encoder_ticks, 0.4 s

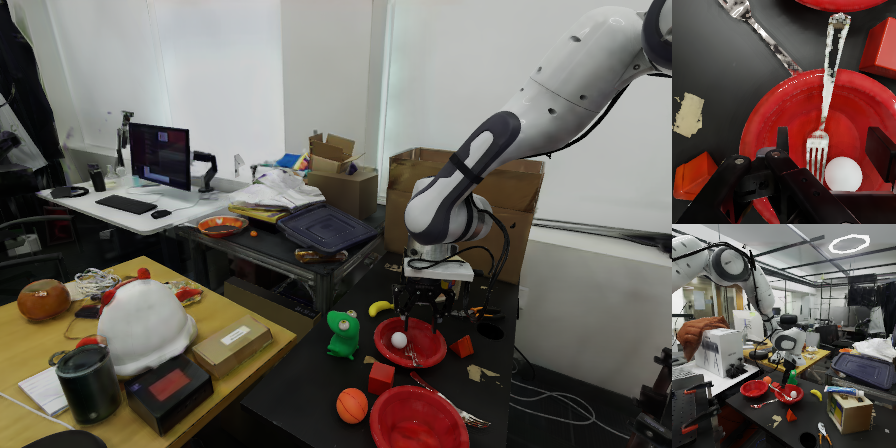R joints -1 51 2 -101 15 142 32, 586 37 111, -18 19 -97, 72 69 0, 60. Camera 252 594 610, 70 -61 -37, -65 -76 2
2035,2628,2066,895,2216,3662,2417,60

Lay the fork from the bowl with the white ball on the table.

2044,2653,2062,929,2233,3645,2421,60
